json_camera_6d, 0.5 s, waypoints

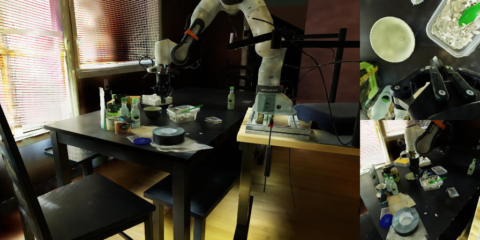R -97 -110 1492, 0 95 30, 90 13 -41, 9. Camera 427, 0 -96 -27
{"arm": {"position": [-0.097, -0.110, 1.492], "rotation": [0.430, -0.270, 0.862, 0.903, 0.125, -0.411], "gripper": 0.009}}

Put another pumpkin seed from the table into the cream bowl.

{"arm": {"position": [-0.168, -0.106, 1.577], "rotation": [0.388, -0.255, 0.885, 0.921, 0.103, -0.374], "gripper": 0.000}}
